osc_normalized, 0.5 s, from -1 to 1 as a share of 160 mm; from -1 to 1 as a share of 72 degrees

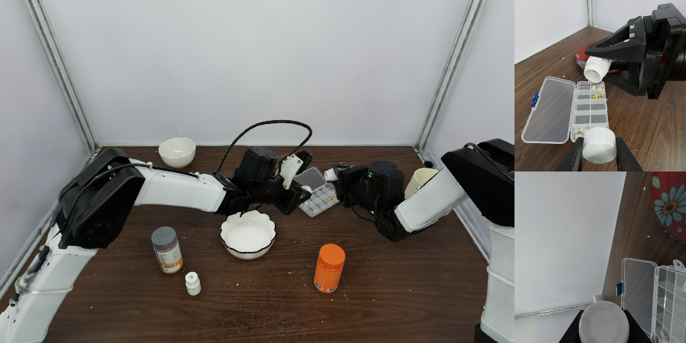R 469 -213 105, 91 36 -20, -17 -10 -98, 31. L 402 -117 98, 48 -76 -43, -84 -54 2, 28. Camera -193 -8 648, 78 1 -63, 1 -100 0

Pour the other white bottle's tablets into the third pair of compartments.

[-0.012, -0.008, -0.166, -0.034, 0.037, -0.003, 1.00, 0.041, -0.020, 0.118, 0.079, 0.036, -0.006, 1.00]
